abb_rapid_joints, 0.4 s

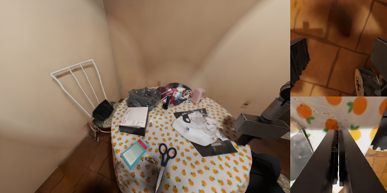R joints 62 9 -19 -92 93 90 53, 635 -485 28, -1 -1 -100, -30 -95 1, 1. L joints 69 101 -101 -81 12 44 -17, 404 447 -398, 23 1 -97, -2 -100 -1, 72. Base. Camera 364 0 510, 80 1 -60, 2 -100 0
T_ROB_R: MoveAbsJ [61.7,8.7,-19.4,-91.7,92.5,90.1,53.2], vmax, fine, tool0;
T_ROB_R: g_MoveTo 1.2;
T_ROB_L: MoveAbsJ [69.5,100.8,-101.2,-81.1,12.5,44.3,-17.0], vmax, fine, tool0;
T_ROB_L: g_MoveTo 72.0;
Set_base [0.0,0.0,0.0];

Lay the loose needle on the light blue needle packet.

T_ROB_R: MoveAbsJ [64.4,8.5,-17.6,-91.8,92.9,94.2,53.2], vmax, fine, tool0;
T_ROB_R: g_MoveTo 0.0;
